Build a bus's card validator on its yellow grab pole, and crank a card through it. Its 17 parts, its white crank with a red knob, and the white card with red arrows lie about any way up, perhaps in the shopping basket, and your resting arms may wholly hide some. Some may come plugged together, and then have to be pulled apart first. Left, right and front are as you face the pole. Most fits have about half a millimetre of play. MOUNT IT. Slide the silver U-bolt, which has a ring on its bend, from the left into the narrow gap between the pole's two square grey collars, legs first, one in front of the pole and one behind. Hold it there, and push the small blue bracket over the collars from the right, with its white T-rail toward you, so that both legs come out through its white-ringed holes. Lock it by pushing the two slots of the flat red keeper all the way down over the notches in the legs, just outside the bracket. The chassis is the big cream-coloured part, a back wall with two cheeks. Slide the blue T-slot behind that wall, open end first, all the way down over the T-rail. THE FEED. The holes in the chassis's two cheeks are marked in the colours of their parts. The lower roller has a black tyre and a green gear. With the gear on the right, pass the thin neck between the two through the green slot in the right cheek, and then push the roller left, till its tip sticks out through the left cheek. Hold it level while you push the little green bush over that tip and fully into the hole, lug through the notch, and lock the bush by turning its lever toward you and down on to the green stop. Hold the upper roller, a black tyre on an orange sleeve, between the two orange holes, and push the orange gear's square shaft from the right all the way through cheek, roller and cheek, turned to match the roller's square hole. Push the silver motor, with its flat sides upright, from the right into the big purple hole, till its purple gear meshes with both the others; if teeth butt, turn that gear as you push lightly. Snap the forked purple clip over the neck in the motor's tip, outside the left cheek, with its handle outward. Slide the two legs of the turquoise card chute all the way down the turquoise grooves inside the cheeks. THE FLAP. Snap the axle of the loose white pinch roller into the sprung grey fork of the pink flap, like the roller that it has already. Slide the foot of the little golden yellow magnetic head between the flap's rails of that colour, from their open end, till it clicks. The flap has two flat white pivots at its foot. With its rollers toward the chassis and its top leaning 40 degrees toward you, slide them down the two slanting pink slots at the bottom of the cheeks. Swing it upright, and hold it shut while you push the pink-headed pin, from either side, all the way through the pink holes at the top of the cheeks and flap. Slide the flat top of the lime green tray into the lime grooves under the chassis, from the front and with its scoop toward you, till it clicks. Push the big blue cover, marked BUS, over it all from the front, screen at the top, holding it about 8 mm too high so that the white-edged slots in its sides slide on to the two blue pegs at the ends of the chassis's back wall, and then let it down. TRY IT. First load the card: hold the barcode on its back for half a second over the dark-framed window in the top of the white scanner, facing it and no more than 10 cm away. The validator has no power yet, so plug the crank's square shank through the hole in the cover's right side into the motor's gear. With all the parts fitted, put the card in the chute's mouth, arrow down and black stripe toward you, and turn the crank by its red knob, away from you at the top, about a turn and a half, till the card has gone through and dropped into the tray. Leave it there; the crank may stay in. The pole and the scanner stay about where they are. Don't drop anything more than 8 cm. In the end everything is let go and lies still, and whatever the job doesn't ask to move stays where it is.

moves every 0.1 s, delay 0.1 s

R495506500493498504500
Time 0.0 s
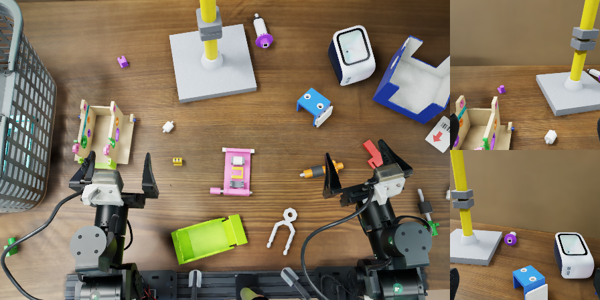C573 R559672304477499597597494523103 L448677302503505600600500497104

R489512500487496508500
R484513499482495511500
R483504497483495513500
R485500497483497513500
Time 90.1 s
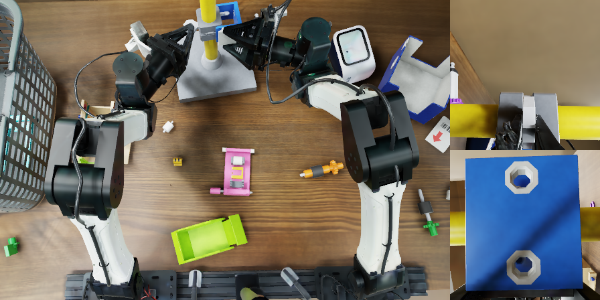C573 R497682371404501528501600498051 L479681376556501583500400502008

R492496499 L504501500
R495496500 L504500500
R496496500 L504501500
R498496500 L504501500
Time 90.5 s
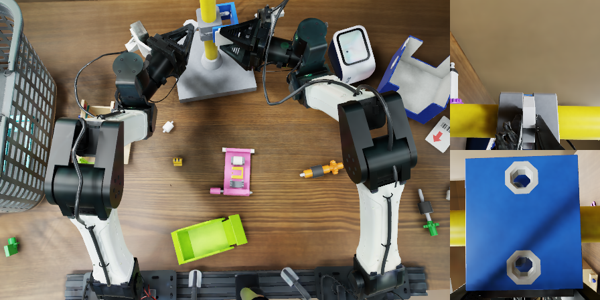C573 R495682370404501528501600498051 L479681376556501583500400502008

R498496500 L504501500
R499496501 L504501500
R499496501 L504500500
R499496501 L504501500
R499496501 L504501500
R499497501 L504501500
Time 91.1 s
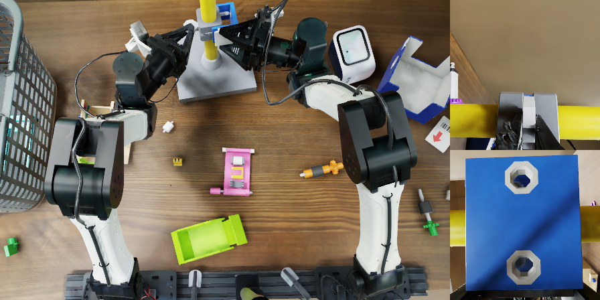C573 R495682370404502528501600498051 L479681376556501583500400502008

R499497501 L504501500
R499497501 L504501500
R499497501 L504501500
R500497501 L504501500
R502500501 L504500500
R504501501 L504501500
R504502501 L504501500
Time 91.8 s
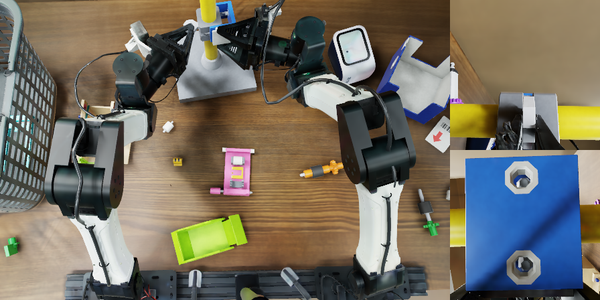C573 R493681370404501527500600498051 L479681376556501583500400502008

R503502501 L506500499500502500492
R501502501 L508500499
R500502500 L509500498500503500492
R499502500 L511500497500504500492
R498502500 L511500497500504500492
R497502500 L510500498500504500492
R496502500 L510500498500504500492
R496502500 L510500498500503500492
R494502499 L510500498500503500492
R492502499 L510500498500503500492
R491502499 L510500498500504500492
R489502499 L510500497500504500492
R488502498 L510500498500504500492
R486502498 L510500498500503500492
R484502498 L510500498500503500492
R483501498 L510500498500503500492
R481501497 L510500498500504500492
R480501497 L510500498500504500492
R480501497 L510500498500504500492
R480501497 L510500498500503500492
R480501497 L510500498500503500492
R480501497 L510500498500503500493
R480501497 L510500498500504500493
R480501497 L510501498500504500493
R480501497 L510500498500504500493
R480501497 L510500498500503500493
R480501497 L510500498500503500493
R480501497 L510500498500503500493
R480501497 L510500498500504500493
R480501497 L511501498500504500493
R480501497 L510500498500504500493
R487501495500499500490 L510500498500503500493
R493500493499497501490 L510500498500503500493
R494500493499496501490 L510500498500503500493
R492501492499496501490 L510501498500504500493
R490501492499496500490 L510500498500504500493
R489501492499496500490 L510500498500504500493
R488501492499496500490 L510500498500503500493
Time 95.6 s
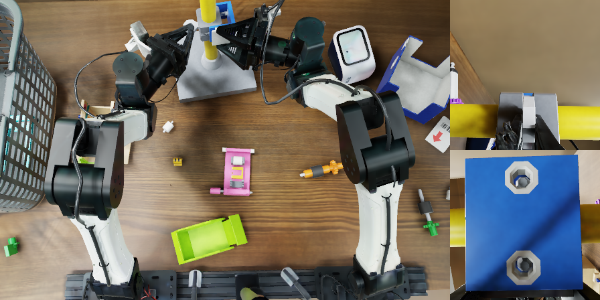C573 R493681370404501527500600498051 L479681376556501583500400502008

R487501491499496500490 L510500498500503500493
R486501491499496500490 L510500498500503500493
R485501491499496500490 L510500498500504500493
R483501491499496500490 L510500498500504500493
R482501490499496500490 L510500498500504500493
R481500490499496500490 L510500498500503500493
R480501490499496500490 L510500498500503500493
R479501490499496500490 L510500498500503500493
R478501490499496500490 L510501498500504500493
R476500489499496500490 L510500498500504500493
R475500489499496500490 L510500498500504500493
R474500489499496500490 L510500498500503500493
R474500489499496500490 L510500498500503500493
R474500489499496500490 L510500498500503500493
R474500489499496500490 L510500498500504500493
R475500489499496500490 L510500498500504500493
R475500489499496501490 L510500498500504500493
R475500489499496501490 L510500498500503500493
R475500489499497500490 L510500498500503500493
R475500489499496500490 L510500498500503500493
R475500489499496500490 L510500498500504500493
R475500489499496500490 L510500498500504500493
R475500489499496500490 L510500498500504500493
R475500489499496500490 L510500498500503500493
R475500489499496500490 L510500498500503500493
R500500500500500500490 L510500498500503500493
L510500498500504500493
L510500498500504500493
L510500498500504500493
R495499497498498500490 L510500498500503500493
R492497494497497500490 L510500498500503500492
R492498495498498498490 L510500498500503500492
R492498495499498496490 L510500498500504500492
R492499495502498498490 L510500498500504500492
R492499495505499500490 L510500498500504500492
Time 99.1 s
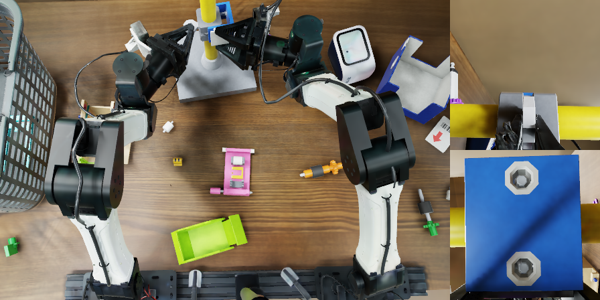C573 R493681370404503526503600498051 L479681376556501583500400502008

R491501495503499502490 L510500498500503500492
R491501495503499504490 L510500498500503500492
R491499495500499504490 L510500498500503500492
R491498495498499503490 L510500498500504500493
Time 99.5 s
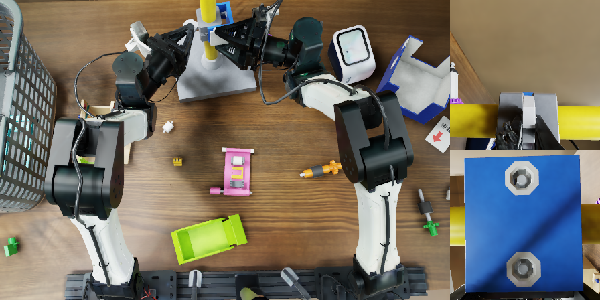C573 R492681370403499526499600499051 L479681376556501583500400502008

R491498495496499499490 L510500497500504500493
R493498495495499497490 L510500498500504500492
R492498495497499496490 L510500498500503500493
R492497495499499496490 L510500498500503500493
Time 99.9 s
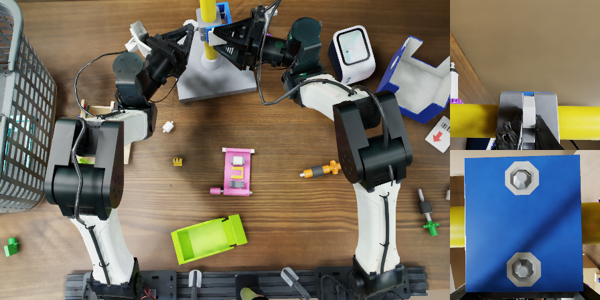C573 R492681370403501525501600498051 L479681376556501583500400502008

R492498495502500498490 L510501498500503500493
R492499495504500500490 L510500498500504500493
R492500495502500502490 L510500498500504500493
R491500495502499503490 L510500498500504500493
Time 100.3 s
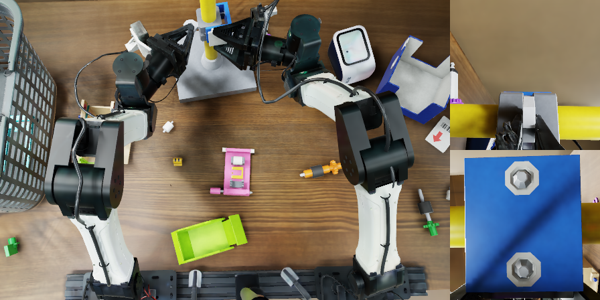C573 R491681370403502525502600499051 L479681376556501583500400502008

R493499495500499502490 L510500498500503500493
R495498496498499500490 L510500498500503500493
R496498496 L510500498500503500493
R496498496 L510500498500504500493
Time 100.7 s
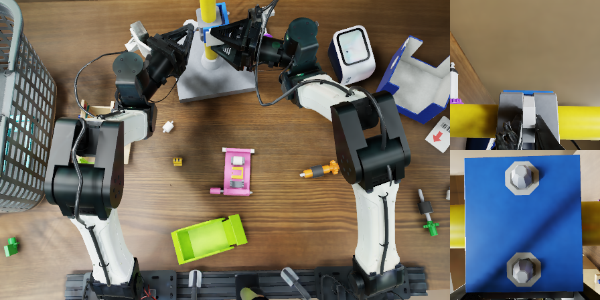C573 R490681369403501525500600498051 L479681376556501583500400502008

R496498496 L510500498500504500493
R496498496 L510500498500504500492
R496498496 L510500498500503500492
R497498496 L510500498500503500492
R497498496 L510500498500503500492
R497498496 L510500498500504500492
R497498496 L510501498500504500492
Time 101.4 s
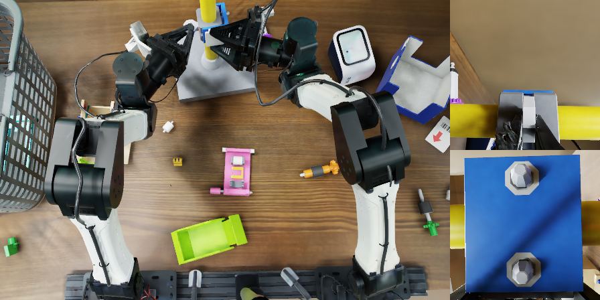C573 R490681369403501526501600498051 L479681376556501583500400502008

R497498496 L510500498500504500492
R498498496 L510500498500503500492
R498498497 L510500498500503500492
R498498497 L510500498500503500492
R498498497 L510500498500504500492
R498498497 L510500498500504500492
R498498497 L510500498500504500492
R498498497 L510501498500503500492
R498499497 L510500498500503500492
R498498497 L510500498500503500492
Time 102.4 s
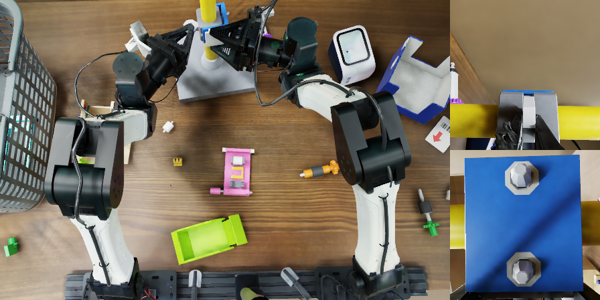C573 R490681369403501526501600498051 L479681376556501583500400502008

R498499497 L510500498500504500492
R498499497 L510500498500504500492
R498498498 L510500498500504500492
R499499498 L510500498500503500492
R499499498 L510500498500503500492
R498499498 L510501498500503500492
R499499498 L510501498500504500492
R499499498 L510500498500504500492
R499499498 L510500498500504500492
R499499498 L510500498500503500492
R499499498 L510500498500503500492
R497498498 L510500498500503500492
R495498498498499501490 L510500498500504500492
R495498498497499499490 L510500498500504500492
R494498497497499498490 L510500498500504500492
R493499497500499498490 L510500498500503500492
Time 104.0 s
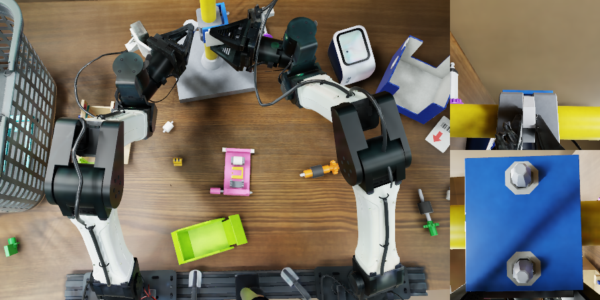C573 R490681369404503527502600498051 L479681376556501583500400502008

R492500497502499499490 L510500498500503500492
R492501497503498500490 L510500498500503500492
R491501497504498501490 L510500498500504500492
R490500497503498502490 L510500498500504500492
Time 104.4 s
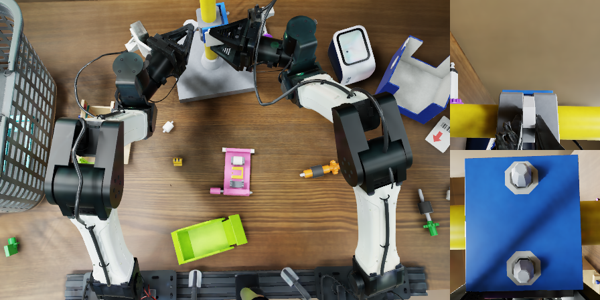C573 R490681369404503527502600498051 L479681376556501583500400502008

R489500497502498503490 L510500498500504500492
R488499496501498502490 L510500498500503500492
R488499496 L510500498500503500492
R488498496 L510500498500503500492
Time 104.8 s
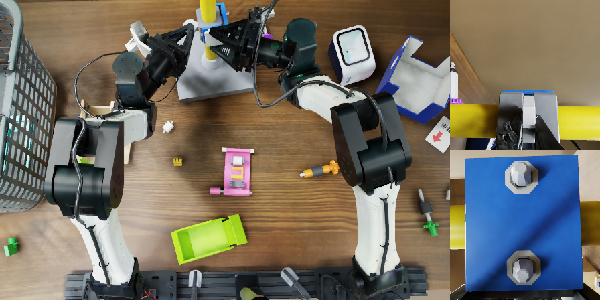C573 R490681369404502528501600498051 L479681376556501583500400502008

R488498496 L510500498500504500492
R488498496 L510500498500504500492
R488498496 L510500498500504500492
R488499496 L510500498500503500492
R488498496 L510500498500503500492
R488498496 L510500498500503500492
R488498496 L510500498500504500492
R488498496 L510500497500504500492
R488499496 L510500498500504500492
R488499496 L510500498500503500492
R488498496 L510500498500503500492
R488498496 L510500498500503500492
R493497498498498500490 L510500498500504500492
R497497499496498500490 L510500497500504500492
R495496498497498498490 L510500497500504500492
R493497497498498497490 L510500498500503500492
R493497497502498499490 L510500498500503500492
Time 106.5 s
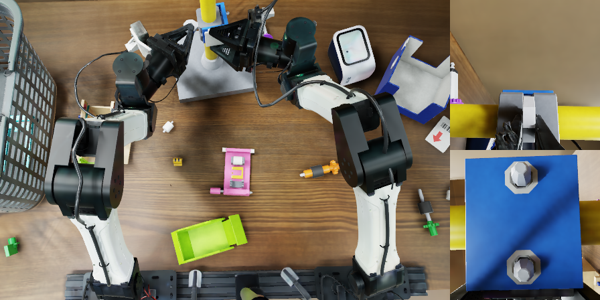C573 R490681369404504529503600497051 L479681376556501583500400502008

R493499497505498500490 L510501498500503500493
R492499497505497503490 L510500498500504500493
R492499497505497505490 L510500497500504500493
R492498497502497505490 L510500498500504500493
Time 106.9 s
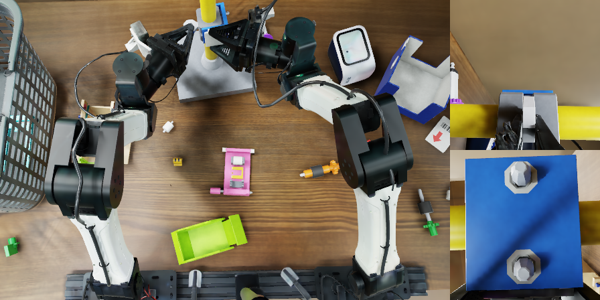C573 R490681369404502529501600497051 L479681376556501583500400502008

R492496497499496504490 L510500498500503500493
R492497497498496501490 L510500498500503500493
R492496497496496499490 L510500498500503500493
R491496497498496497490 L510500498500504500493
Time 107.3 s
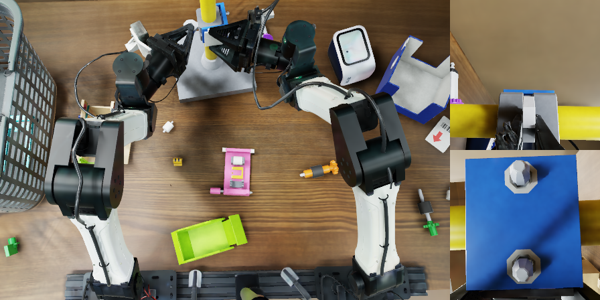C573 R489681369404501530500600497051 L479681376556501583500400502008

R491496497500496496490 L510500497500504500493
R490497497503497498490 L510500498500504500493
R490498497506497500490 L510501498500503500493
R490499496504497502490 L510500498500503500493
